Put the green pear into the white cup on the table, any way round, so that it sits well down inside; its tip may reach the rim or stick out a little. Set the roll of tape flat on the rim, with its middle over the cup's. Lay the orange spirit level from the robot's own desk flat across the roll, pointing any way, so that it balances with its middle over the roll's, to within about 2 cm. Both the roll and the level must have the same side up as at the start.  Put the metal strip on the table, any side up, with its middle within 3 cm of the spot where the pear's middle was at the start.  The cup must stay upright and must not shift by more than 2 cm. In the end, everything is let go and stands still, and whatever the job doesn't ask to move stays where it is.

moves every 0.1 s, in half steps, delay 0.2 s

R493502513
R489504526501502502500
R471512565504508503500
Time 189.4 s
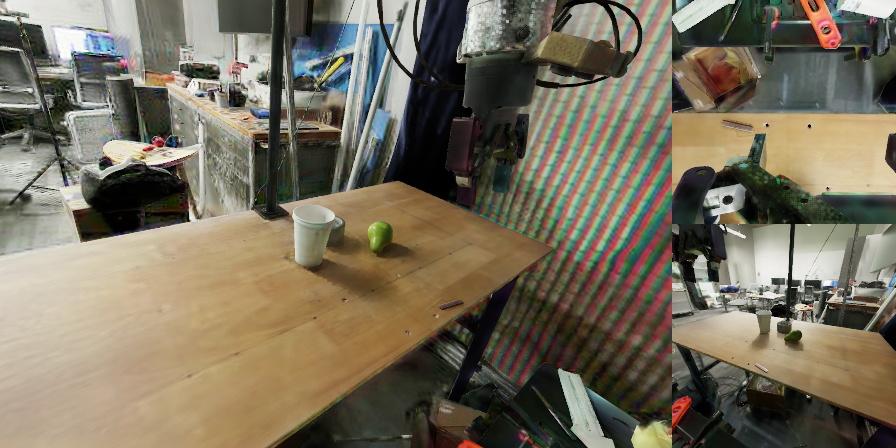C527 R553539352515598487423503437082e613458265

R457516602506512506500
R440524643507516505500
R431530673507520505500
R422534691507522505500
R419538697506524506500
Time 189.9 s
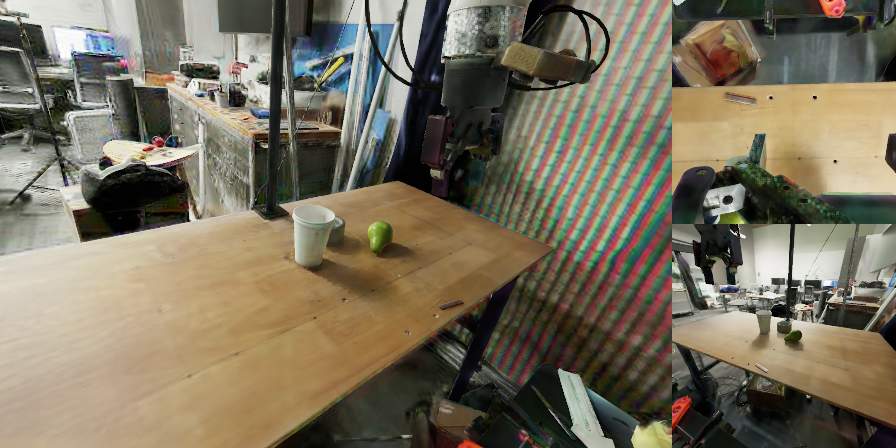C527 R546541365511599491420503440082e607456273

R415538699506524508500
R413536698506524508500
R415532690506524508500
R418530684506522508500
R428526658506520508500
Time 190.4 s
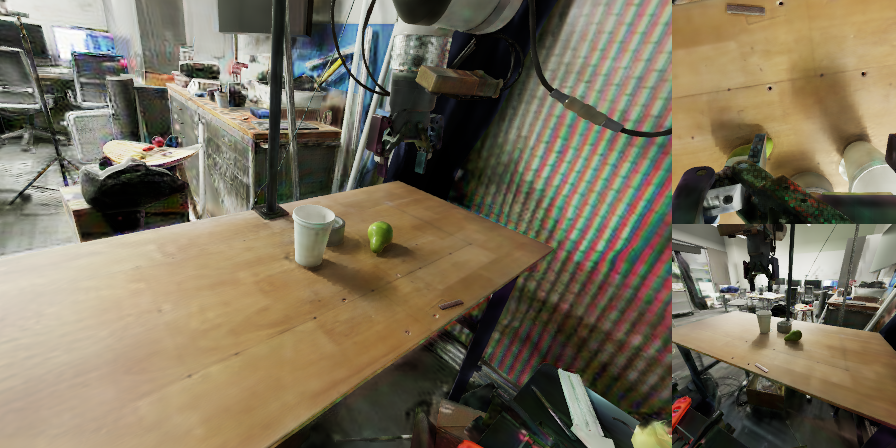C527 R533548398505600496413503451082e590455299

R438522639504518507500
R453514604504514507500
R466508577503510505500
R480502547502508504500
R487498527499506503500
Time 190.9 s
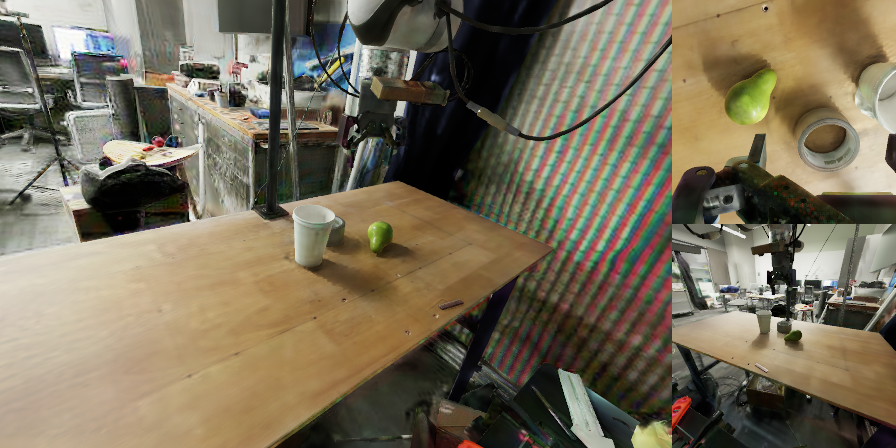C527 R522553422502600499409501459082e578463318

R493496513
R497496506
R499498503
hold
hold
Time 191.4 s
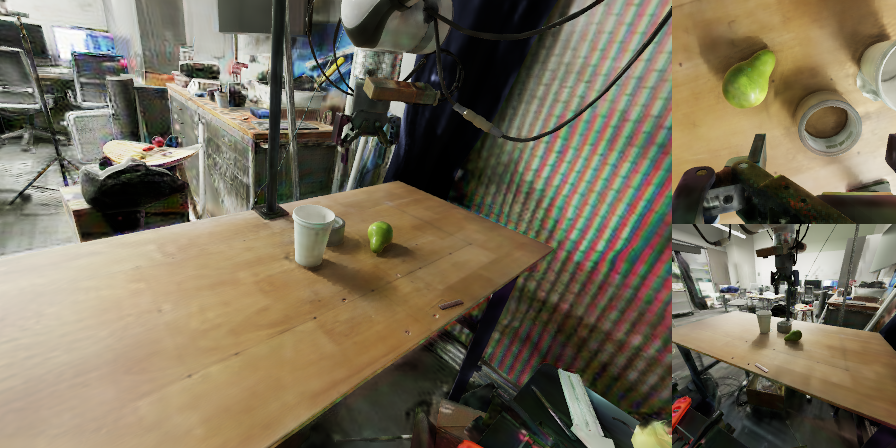C527 R520553427501600500408501460082e575465321

hold
hold
hold
hold
hold
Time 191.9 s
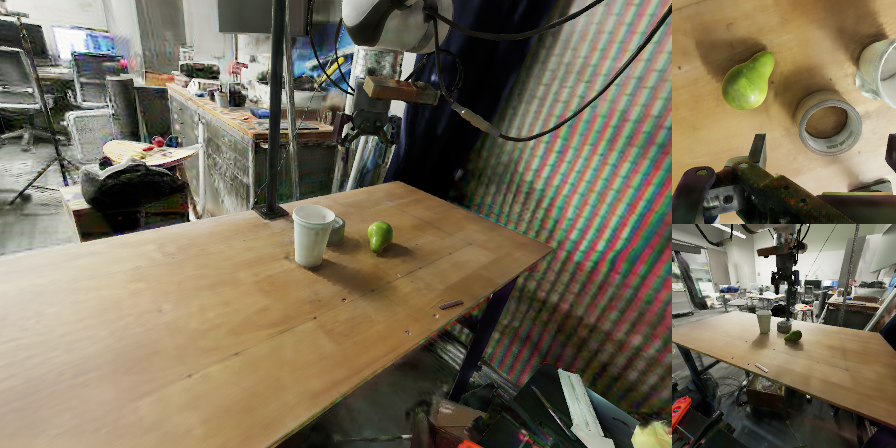C527 R520553427500600499408500462082e575466322

hold
R501504497504504500474
R505510497507508501474
R514528493519518501477
R523544488528526501487
R540566472541538501500
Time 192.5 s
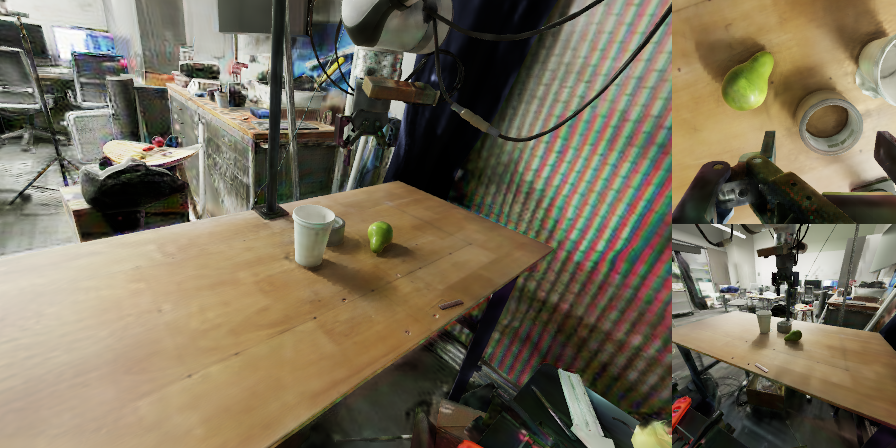C527 R520553428500600500406500465065e576465322

R550576458552548500500
R559582444557554501500
R557578436556552502500
R543558436541536505500
R537552442536532508500
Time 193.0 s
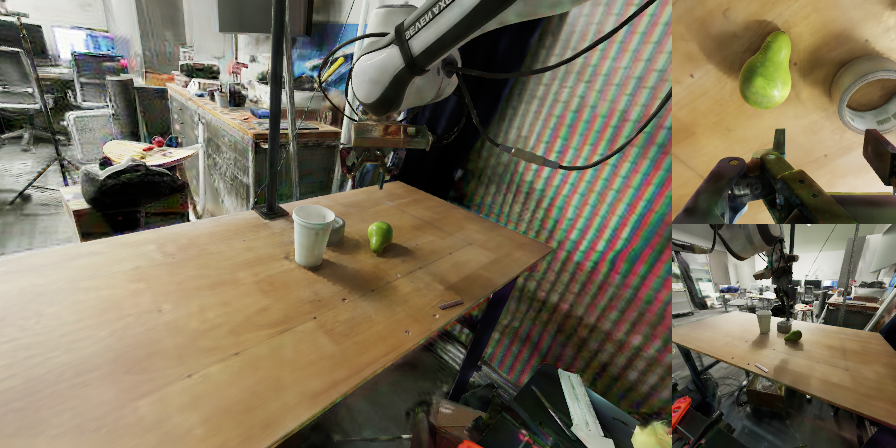C527 R525567430506596527400508496056e578462316

R536550452536532508500
R531550461533528507500
R525552462529524507500
R514548470520516508500
R507544478513508507500
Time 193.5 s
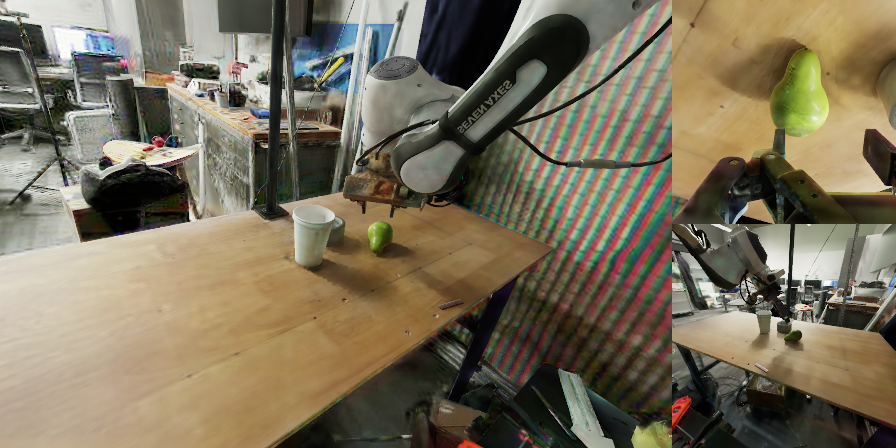C527 R533579425516587548403505522056e579461313

R501536486507502505500
R499528489
R496518488502494504500
R493510488499494503500
R491506487499492503500
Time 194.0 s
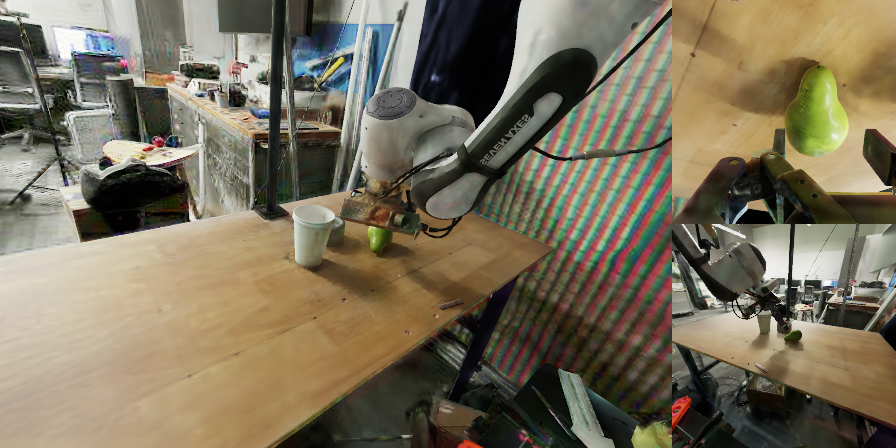C527 R536585423519583553405501531056e577462314

R491504487499492503500
R491504487499492503500
R491504487501492502500
R495504487500494500500
R498504488
R500502491
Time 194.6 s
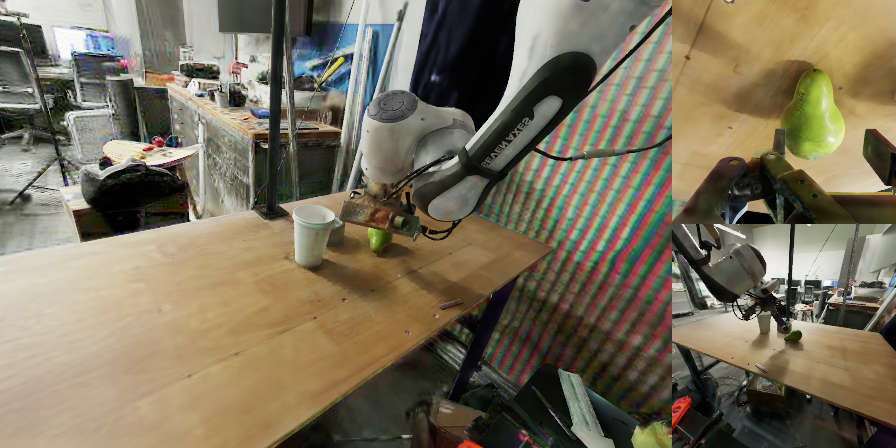C527 R535586423517583553404501529056e577462315

R502498495
R504496498
R502496499
R502496499
R501496497
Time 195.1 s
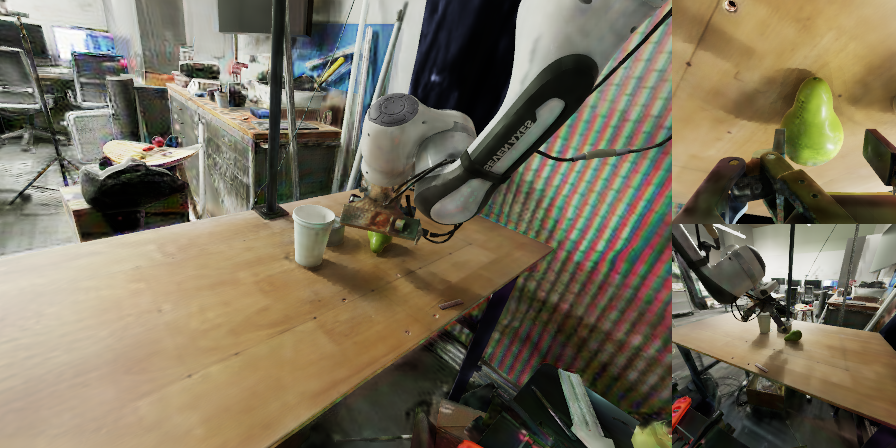C527 R535587422516583553404501528056e577462315

R501496497
R501496497
R501496497
hold
hold
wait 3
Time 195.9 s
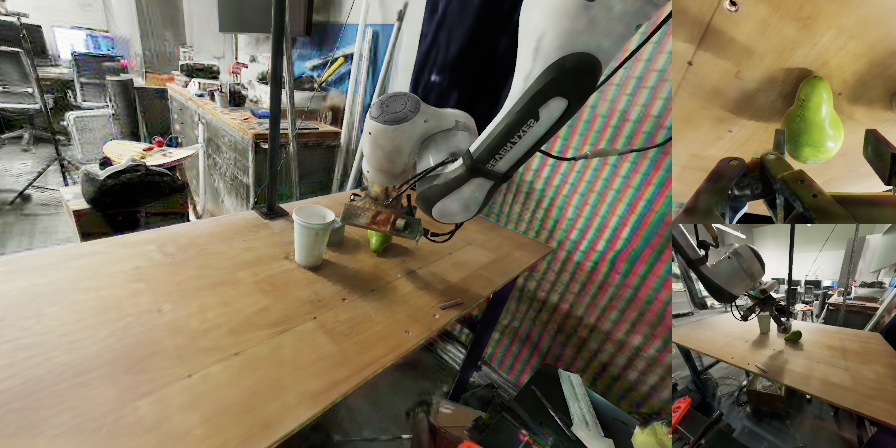C527 R535586422516583553404500528056e577462314

R501514506
R502528508
R503548514500498500500
R505568522
R502572526
R500568530
R495554534
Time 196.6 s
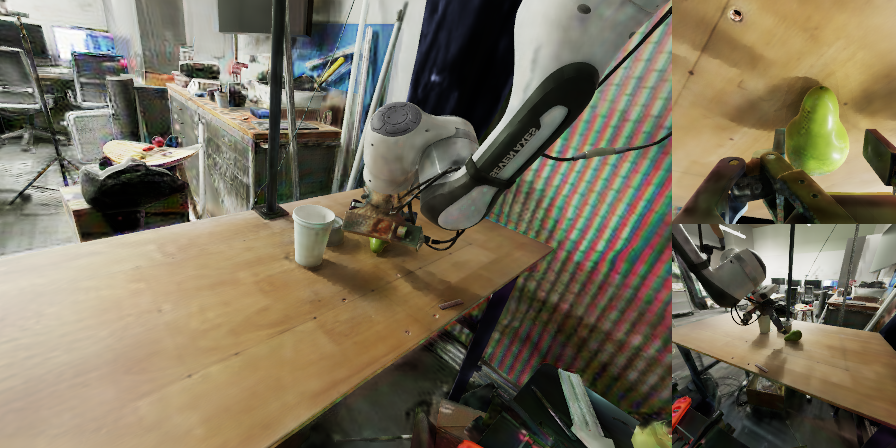C527 R536591421516583554404501527056e576463316

R491542534
R493532533
R492528532
R493524529
R493522526
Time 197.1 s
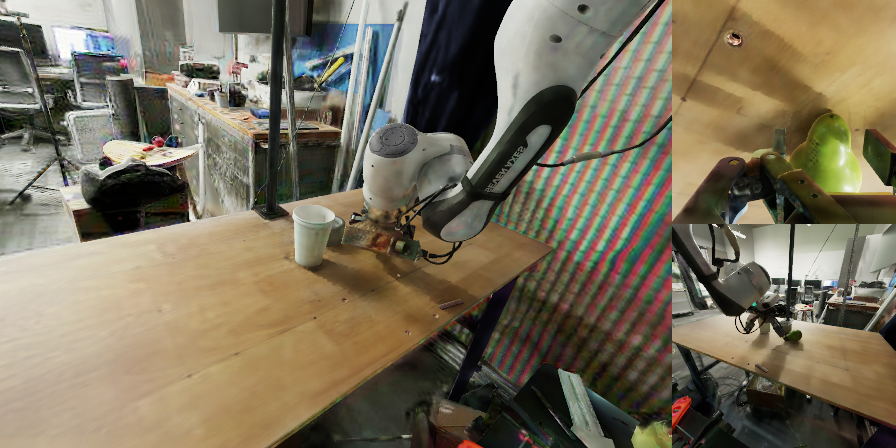C527 R537598422516583553404501528056e572466320

R493518524
R493516524
R493514522
R493514522
R494514519501500502460
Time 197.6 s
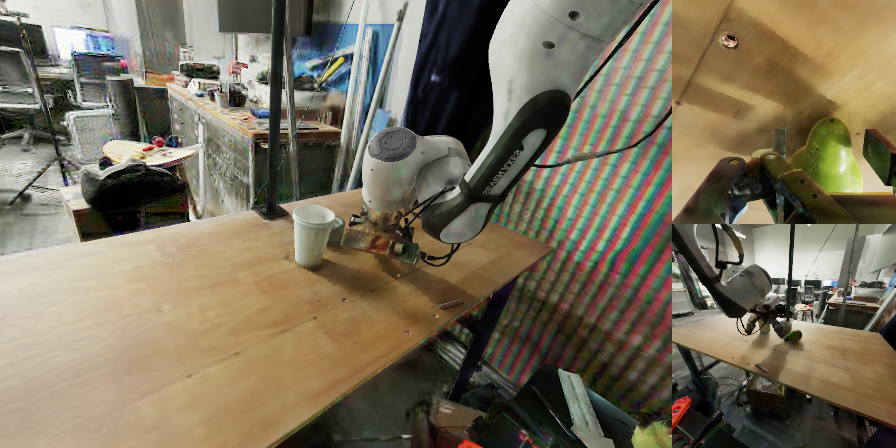C527 R537599423516583553404501528056e571467322

R496512514500500500460
R498508508500500500460
R500502504500500500460
R502500499498500501465
R503500496498500501466
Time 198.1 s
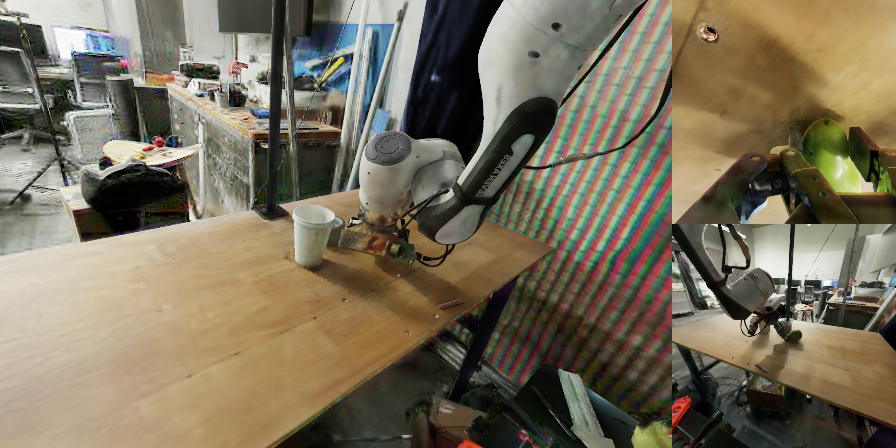C527 R536601426516583554404501527036e569469324

R503500496498500501467
R502500495500500500467
R502500495500500500467
R502500495
R502500495
R502500495
R502500495
R502500495
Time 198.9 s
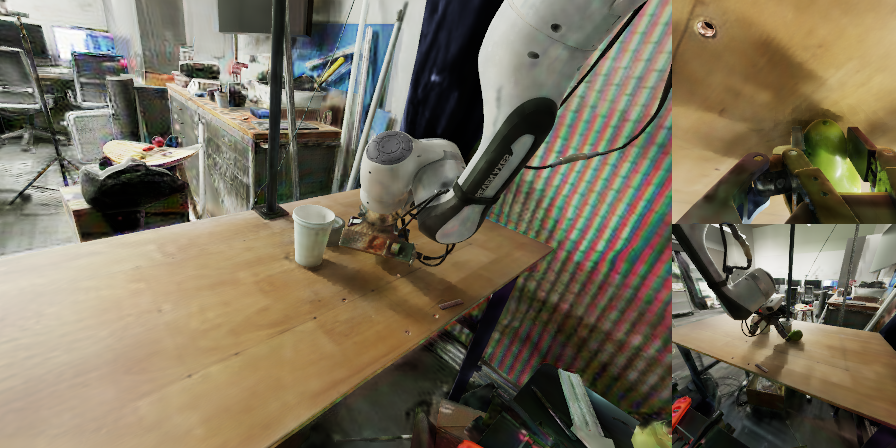C527 R536601427515583554404500527033e569469324

R502500495
R502500495
R500500496
R509488486
R516474478498500501490
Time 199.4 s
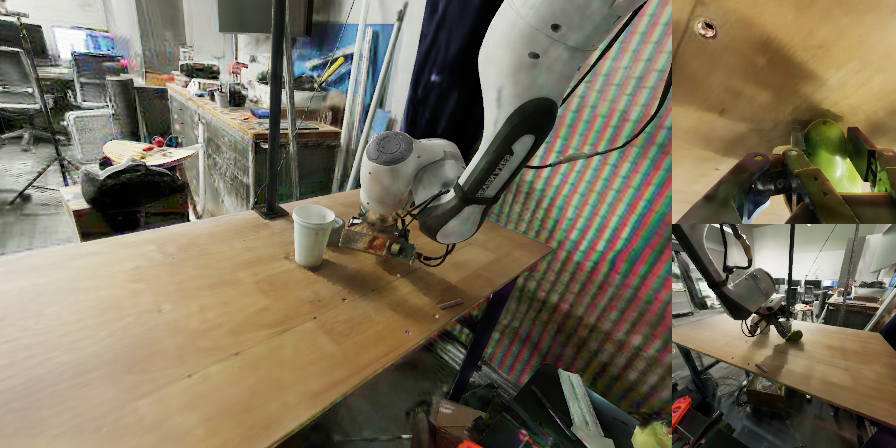C527 R536601427515583554404500527033e569469324

R509452470485502506490
R498428471473504512490
R486414478464504517490
R482416478464502517490
R474418473456502519490
R475436470461500516490
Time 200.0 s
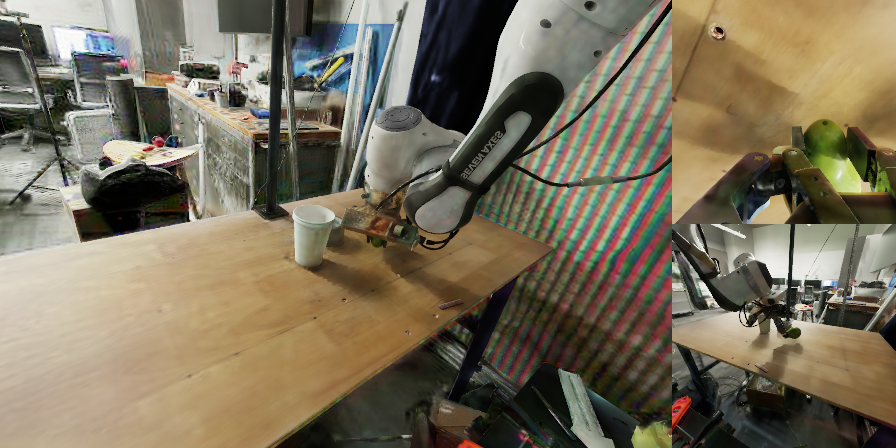C527 R535594423511590542405496531033e575465320

R455422474445502525490
R437406475431504532490
R416388479419506539490
R401374484413504546490
R394380488413504549490
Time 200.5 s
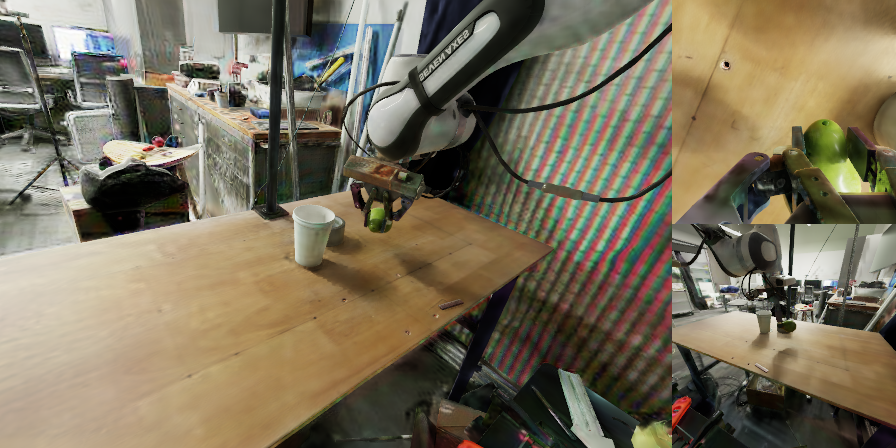C527 R530581416498600509408495539033e580462318

R389394491412506551490
R388412494412506551490
R386420495414506550490
R391438495421506547490
R393450495427506541490
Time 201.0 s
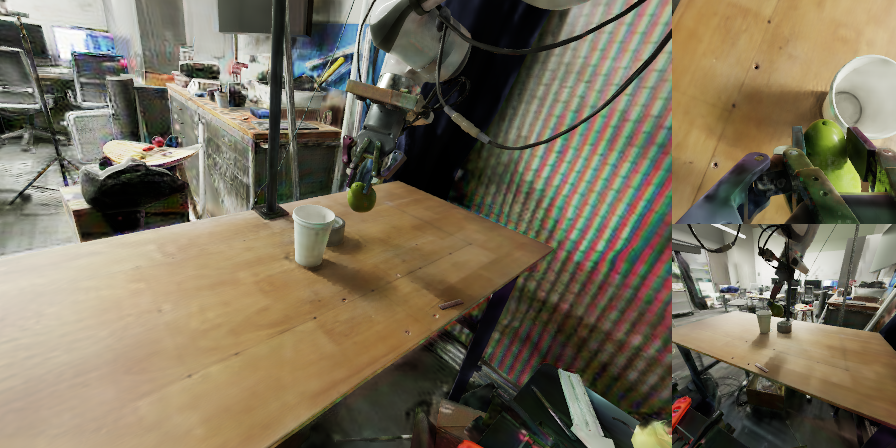C527 R517560409472588462413494550033e581467327

R404470494441504534490
R413484494450502529490
R429496495464502521490
R444502498473500517490
R462502500481500512490
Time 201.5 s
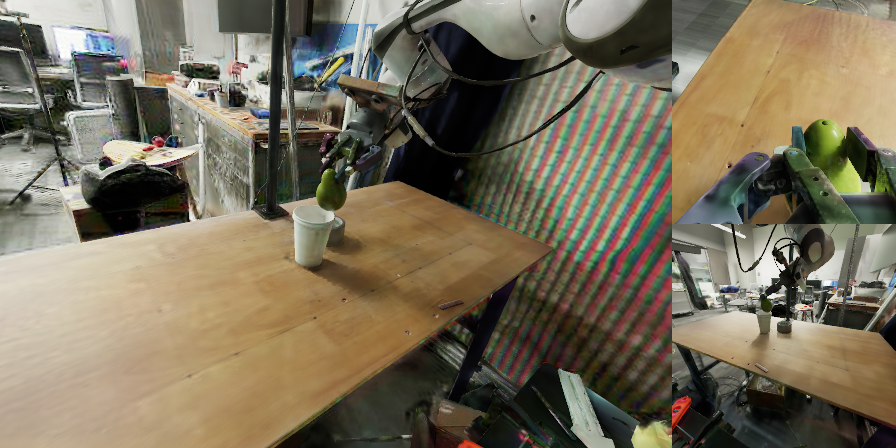C527 R500553406451554431418498557033e579484346

R474498502488500511490
R481492503493500508490
R484486504495500507490
R484482504495500507490
R483482502495500507490
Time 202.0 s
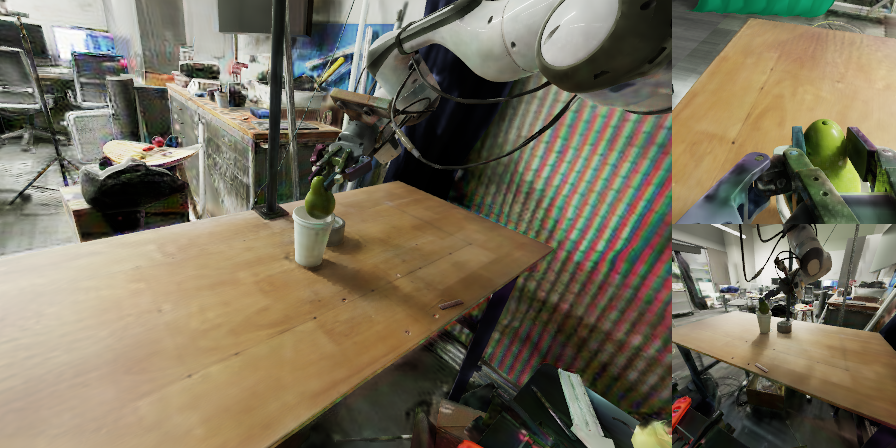C527 R496557405449547428418499557033e578490351

R483482502495500507490
R484484499495498507490
R487488500496498505490
R492494502
R495498503
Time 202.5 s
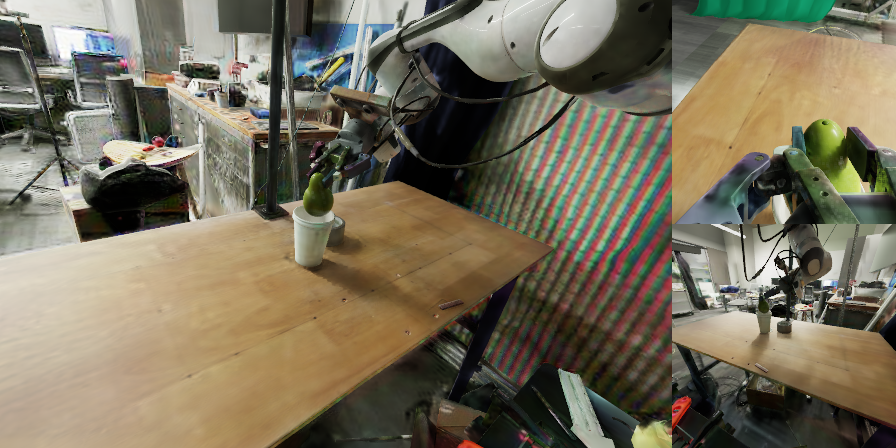C527 R495555405448545427418498557033e578491351

hold
hold
hold
hold
hold
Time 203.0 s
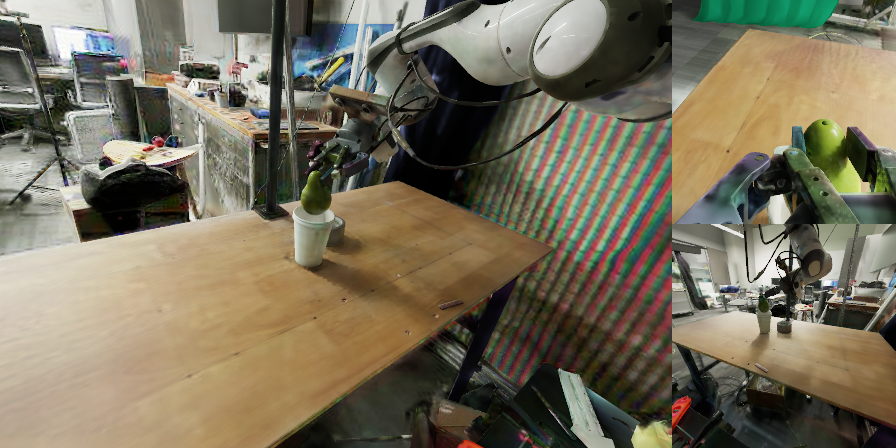C527 R495554406448543426418498557033e578493352

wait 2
R496512497
R495522498
R495534498
R494544501
R496548505
R497550506
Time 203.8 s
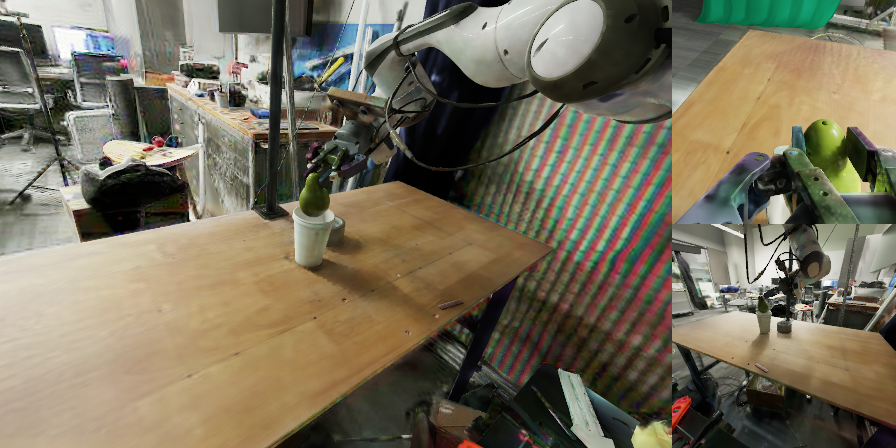C527 R494556405449543426417499556033e577493352

R498546505
R500542504505500502490
R502538504507500501490
R505534504507500501490
R505532504507500501490
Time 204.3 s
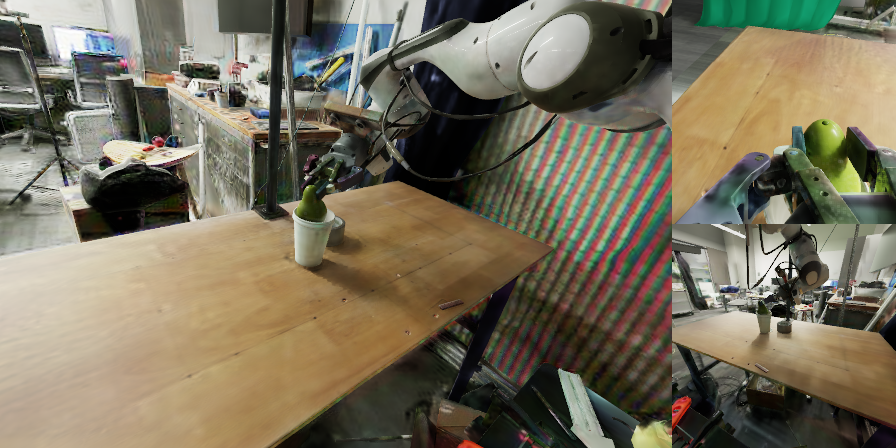C527 R493562405448542425418500557033e577496354

R505532502507500501490
R505530502507500501490
R505530502507500501490
R507528501507500501490
R507528501506500499490
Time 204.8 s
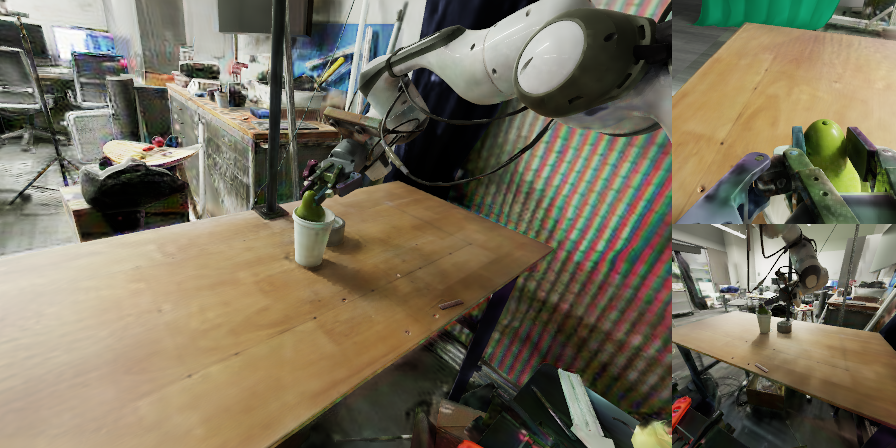C527 R493565405448541425418500557033e576497355

R506526499506500499490
R506526499508500498490
R506524499509500500490
R506522499509500500490
R506520499509498500514
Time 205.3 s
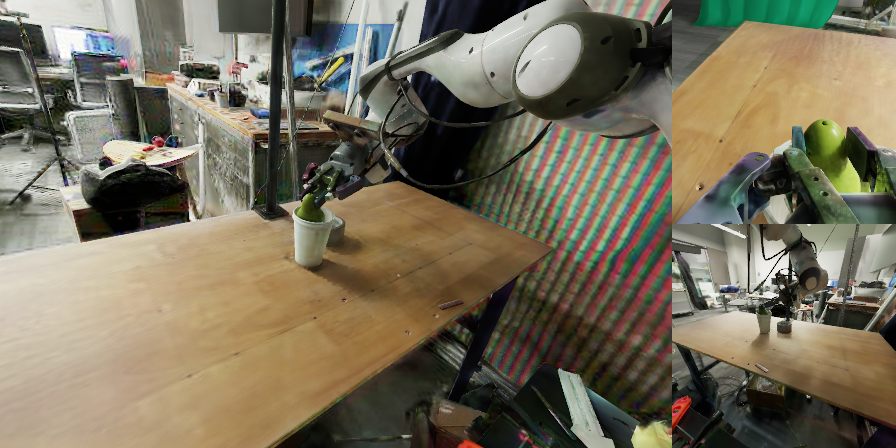C527 R493567405448541425418500557033e576498355

R506520499508498498507
R506520499506500499507
R506516499506500499500
R507510496
R507502496
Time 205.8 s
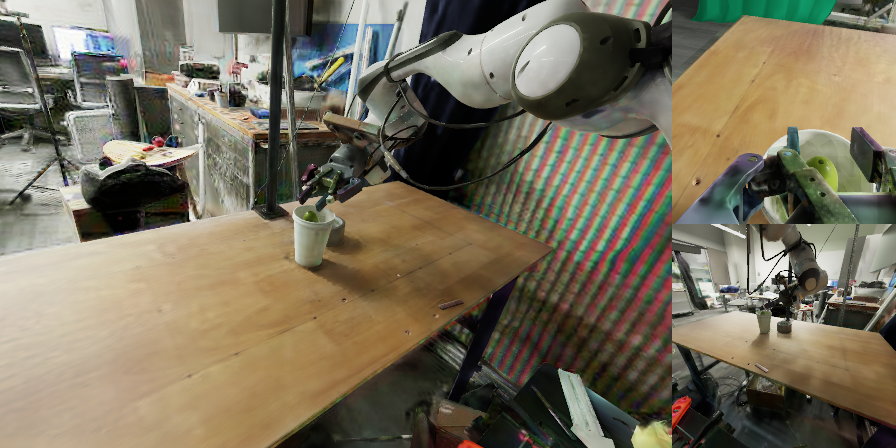C527 R493568406448542426418499557039e576498355

R507496496
R503492496
R501494497
R501496497
hold
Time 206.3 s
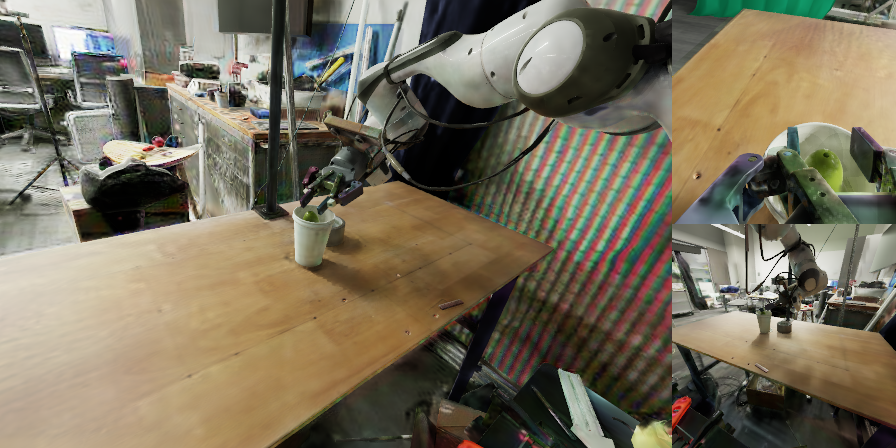C527 R493570405448544427418498557039e576497354

hold
hold
hold
hold
hold
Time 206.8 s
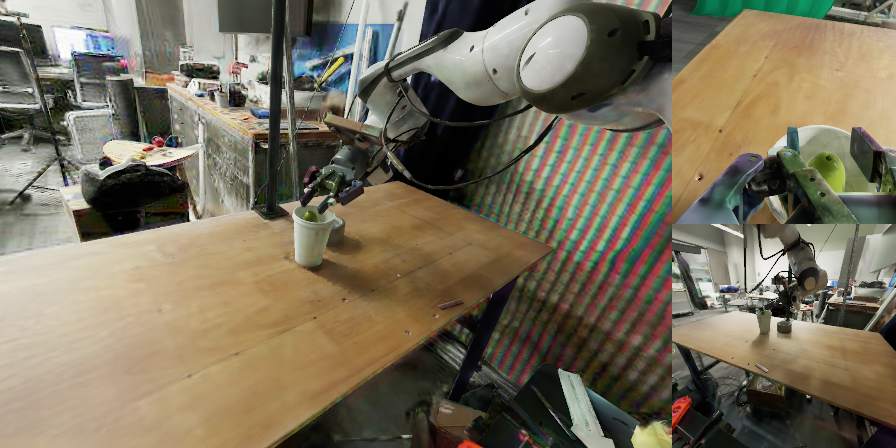C527 R494569405448544427418498557039e576496354

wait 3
R503488496
R507476492
R512464496504498498495
R514452501509496495495
R527460517523492488500
R537472532534490479500
R545496551551486473500
R546516566564482466500
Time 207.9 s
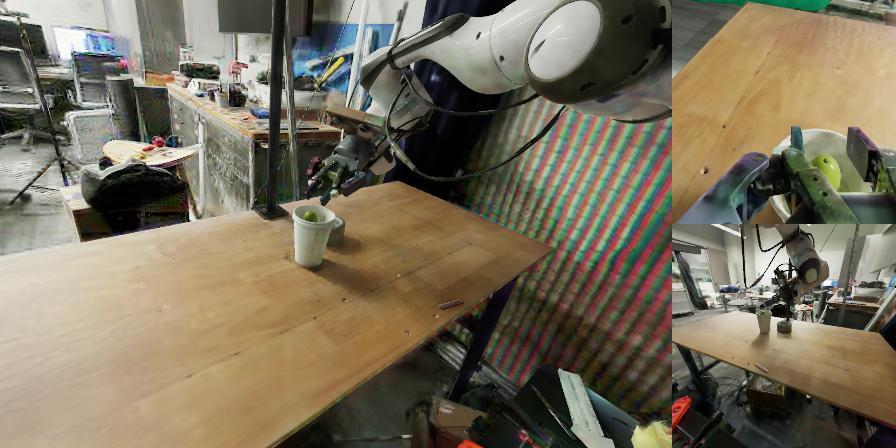C527 R496565407451551429417496555034e576492351

R546532573572478464500
R547544575575478462500
R545550569572478462500
R548554561571478463500
R544552549562480467500
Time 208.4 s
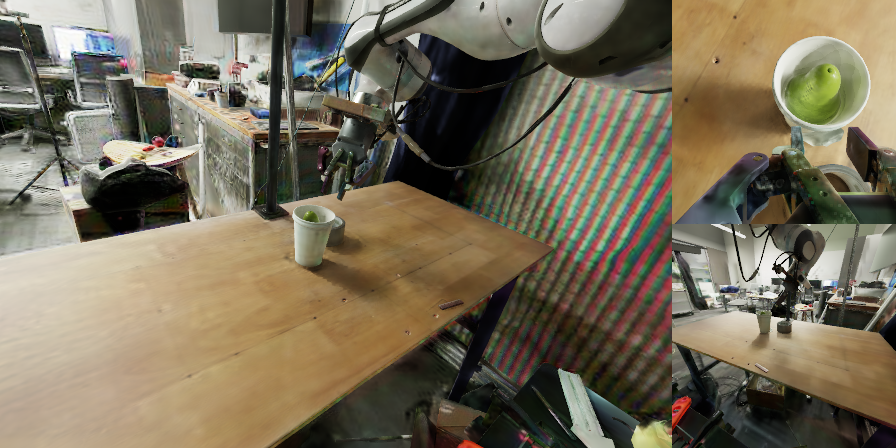C527 R505569422473586456410494544034e572485344

R543550538553482472500
R536548526541486478500
R532546517534488482500
R524542507522492486500
R516538501513496491500
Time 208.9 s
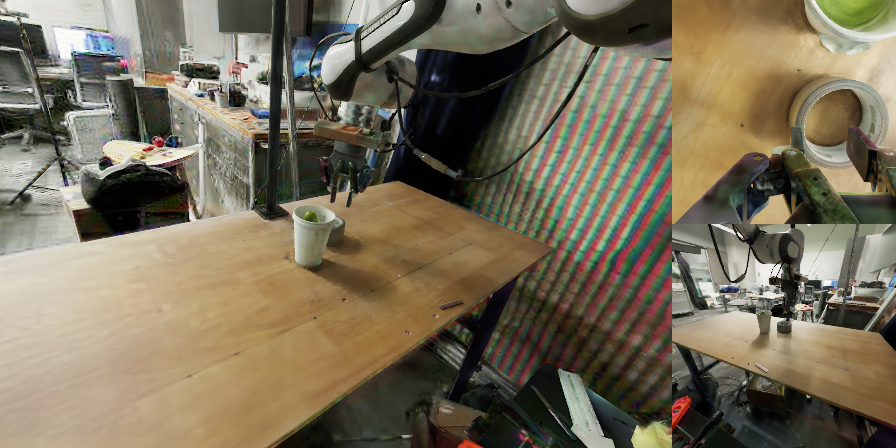C527 R511579434495599491405498531034e568478336

R509530495506500494500
R505524493
R502514495
R499508494
R497504495
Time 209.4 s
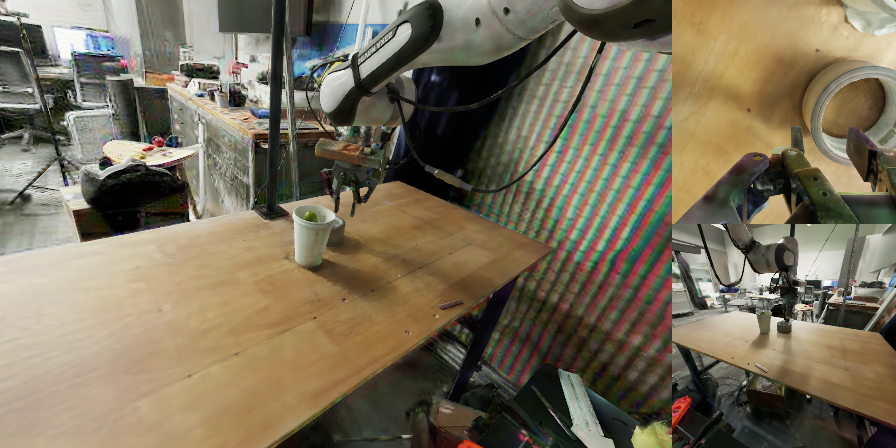C527 R514585435499600499404500528034e567478335

R497504495
R497504495
R497504495
R497504495
R498502496
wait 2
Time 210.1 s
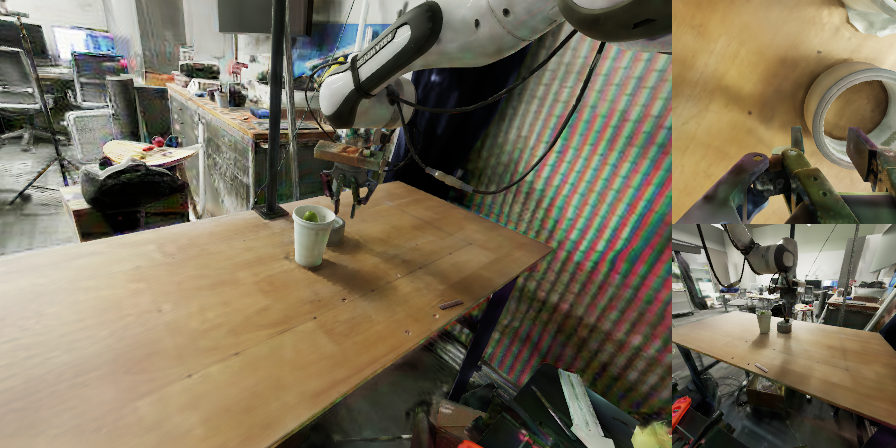C527 R514586434500600499404500528034e567478335

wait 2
R500512500
R500524500
R500540500
R498550501
R497552504
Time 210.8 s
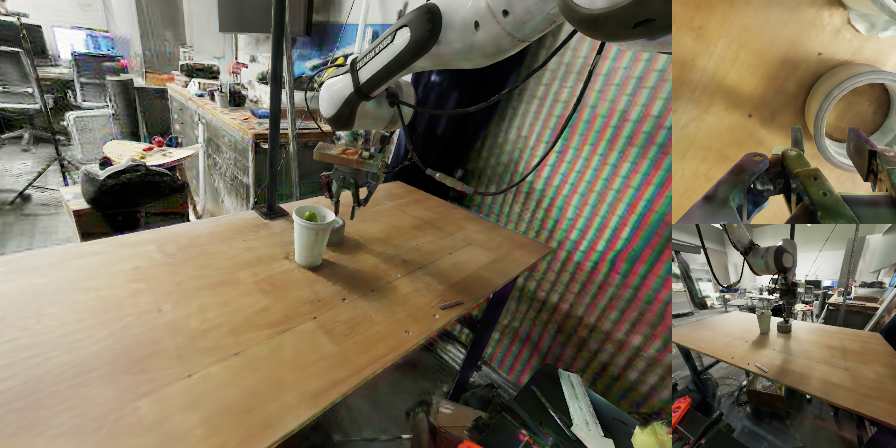C527 R514586434500600499404500529034e567478335

R494550506
R495542507
R493534508
R492526506
R492522506
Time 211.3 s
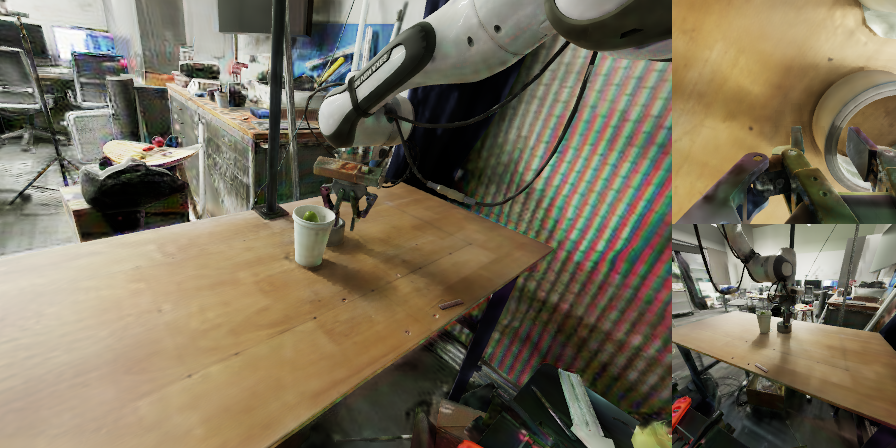C527 R515594433501600499404501529034e566479336

R492518506
R492518506
R492516506
R492514506
R492512506
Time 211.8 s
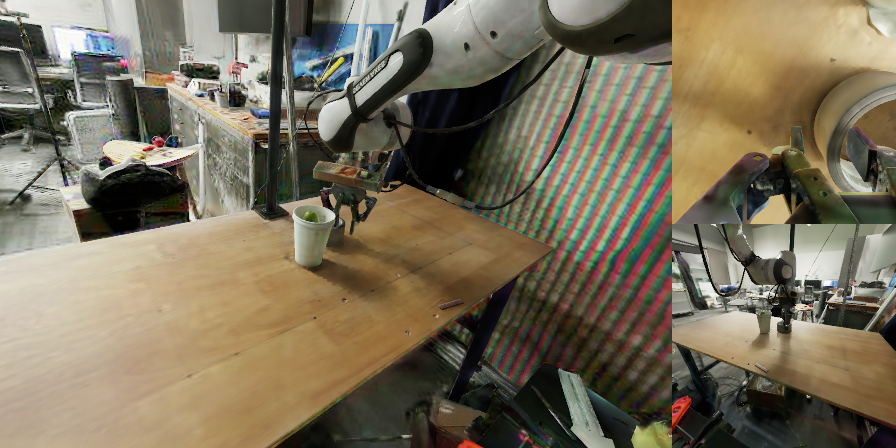C527 R515596433501600500404501529034e566480337

R492512506
R492510506
R492506506
R492502506501500502466
R494500506501500502466
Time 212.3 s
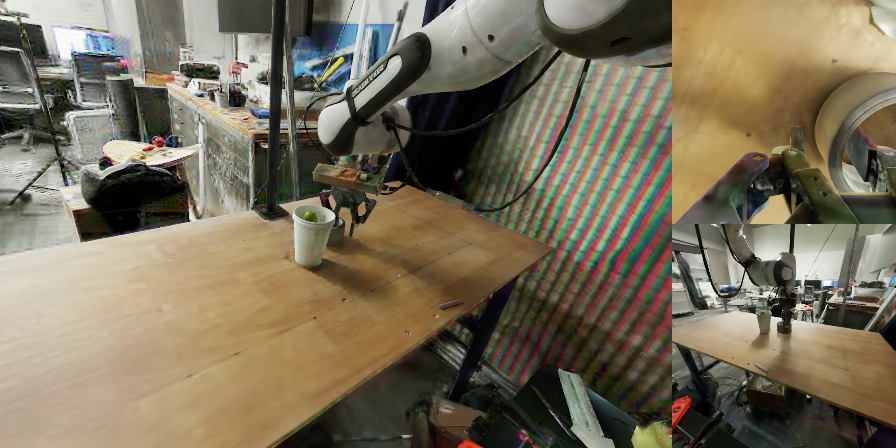C527 R515598433501600500404501529034e565481337

R496498505501500502470
R496498502498500501479
R498500501498500501489
R499502498498500501490
R501500497498500501490
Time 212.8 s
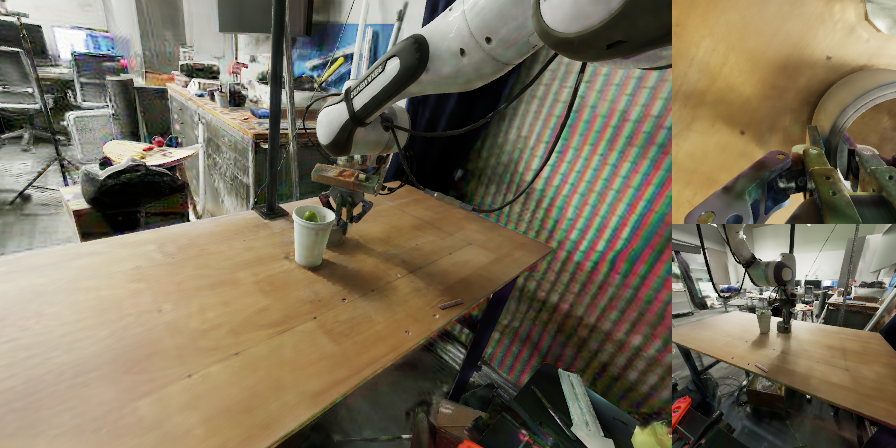C527 R514598434500600500404500529011e565481338

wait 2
R507488496
R511476494
R513438502
R514402509498502501490
R514354509498510501490
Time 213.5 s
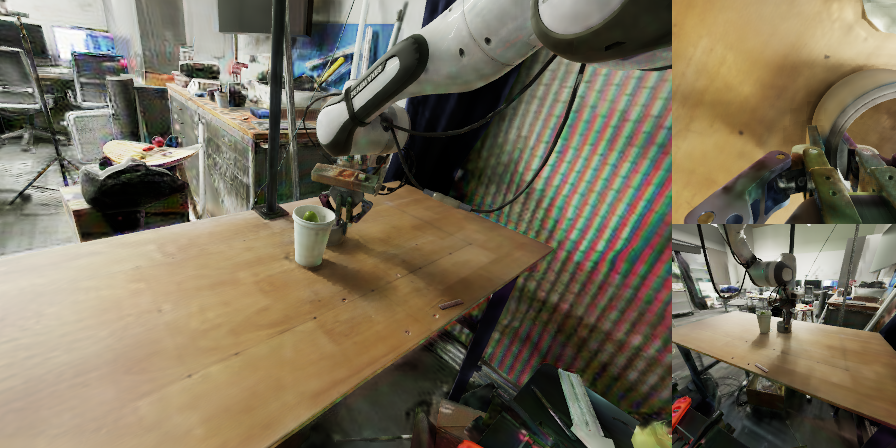C527 R514597435500600500404500529011e565481337

R512322505500518500490
R503318480500528500490
R494328458500534500490
R480378411500536500490
R471422373500536500490
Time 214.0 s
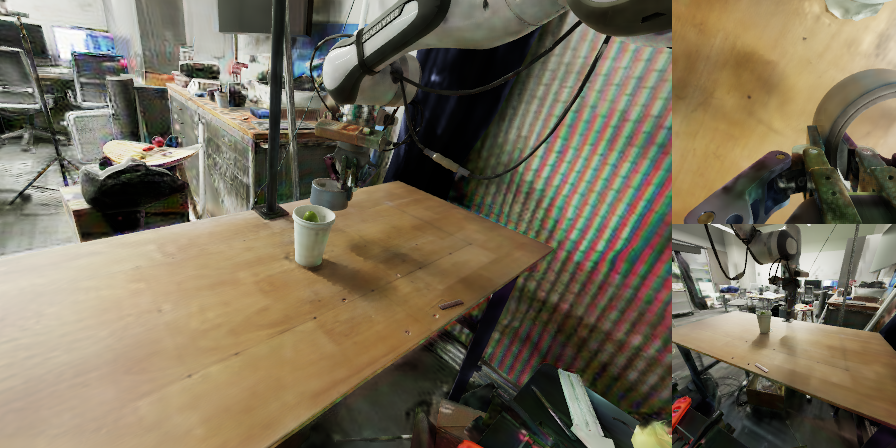C527 R514572437498600500407499537011e569475333

R470464349499534498490
R478488335499532498490
R490498354502526499490
R501502375504522500490
R513508409506518499490
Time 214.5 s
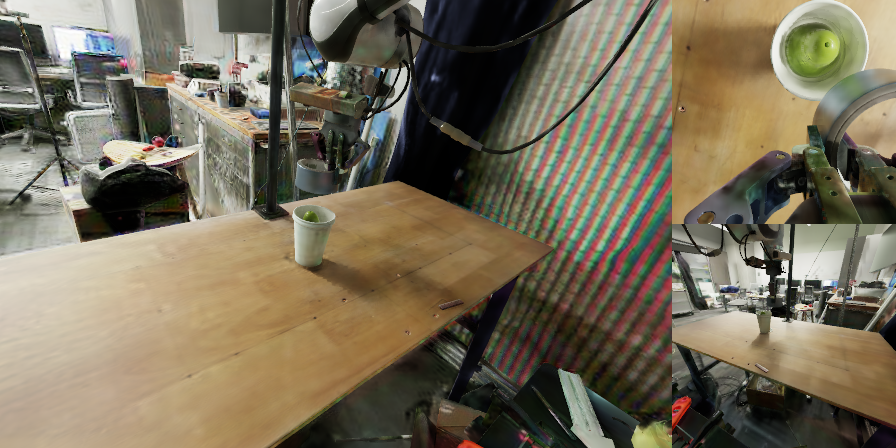C527 R504560417497600498417499555011e571466321

R517516434506514499490
R521518459506508499490
R521518475506506499490
R519508485506504499490
R517500489506504499490
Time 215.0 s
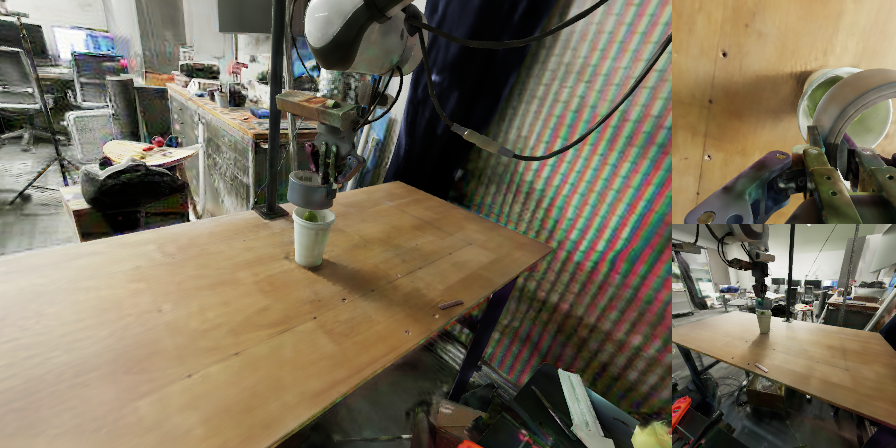C527 R502562404497600497421499562011e574462313

R515494490506502499490
R515492490506502499490
R515492490506502499490
R515492490506502499490
R513492491506502499490
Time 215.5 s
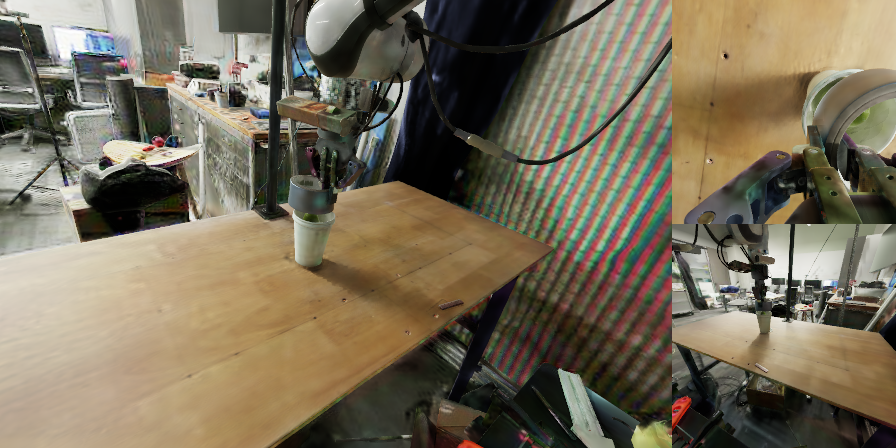C527 R503564403497600497422499562011e575462313

R510494493
R506498494
hold
R502502504
R501502506
